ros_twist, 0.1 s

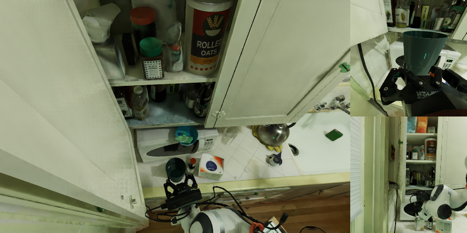R 512 124 285, 94 -23 -24, -22 -97 4, 75. Camera 312 252 1088, 49 -29 -82, -51 -86 1

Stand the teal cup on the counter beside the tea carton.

twist: {linear: {x: 0.061, y: 0.091, z: -0.204}, angular: {x: 0.02, y: -0.01, z: 0.02}}
gripper: {position: 0.035}
